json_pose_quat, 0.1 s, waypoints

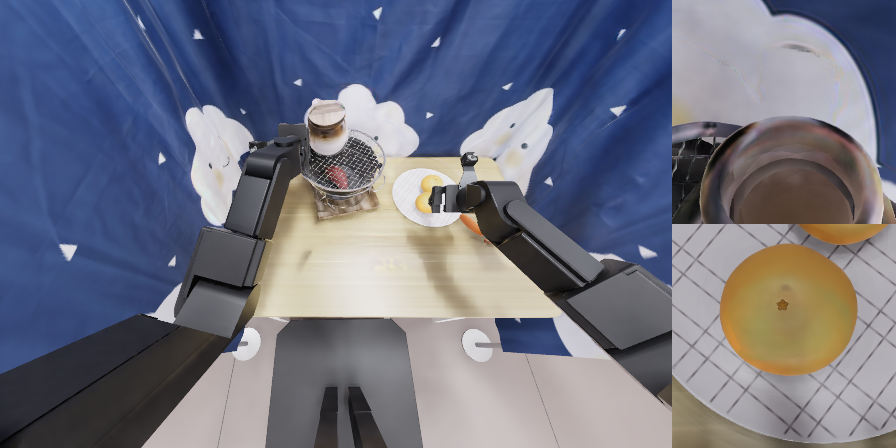R 548 -289 151, 52 -1 -86, -2 -100 0, 92. L 702 114 238, 90 -4 -44, 44 -1 90, 35. Base. Camera 219 23 638, 48 -1 -88, -2 -100 0
{"right": {"position": [0.548, -0.289, 0.151], "rotation": [0.000, 0.964, -0.010, 0.267], "gripper": 0.092}, "left": {"position": [0.702, 0.114, 0.238], "rotation": [0.385, 0.612, 0.588, 0.362], "gripper": 0.035}, "base": [0.000, 0.000, 0.000]}

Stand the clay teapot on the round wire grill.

{"right": {"rotation": [0.000, 0.963, -0.009, 0.268], "gripper": 0.093}, "left": {"position": [0.702, 0.114, 0.240], "rotation": [0.382, 0.614, 0.587, 0.363], "gripper": 0.063}, "base": [0.000, 0.000, -0.001]}
